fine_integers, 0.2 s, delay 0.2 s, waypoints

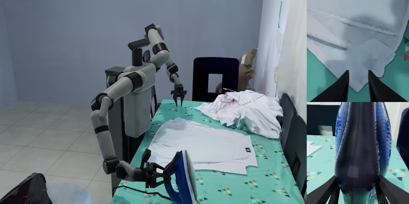R 476 -500 133, 88 47 -3, 47 -88 2, 45. L 153 307 113, 27 -48 -83, -87 -49 0, 26. Base. Camera 992 -1559 880, -45 82 -34, 88 48 0
47636,-50042,13302,-19753,-5208,-19349,4539,15350,30663,11344,23862,-13889,7163,2591,0,0,0

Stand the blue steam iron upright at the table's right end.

48656,-50027,13295,-19639,-5035,-19370,321,15327,30659,11267,23864,-13886,7133,2672,2,0,4
